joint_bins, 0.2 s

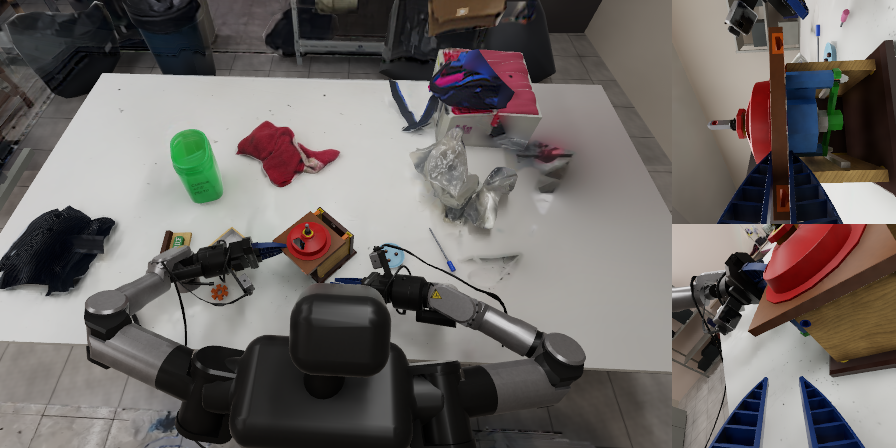R joints -26 -78 34 -134 54 -22 70, 302 -11 100, 24 93 -27, 68 -36 -64, 26. L joints -51 87 -73 -95 25 -58 134, 398 151 122, 27 -96 1, 0 0 -100, 12. Camera -130 -32 1051, 55 3 -83, 5 -100 0

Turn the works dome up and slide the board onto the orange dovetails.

128 128 128 128 128 128 128 69 126 126 128 129 127 130 126 0
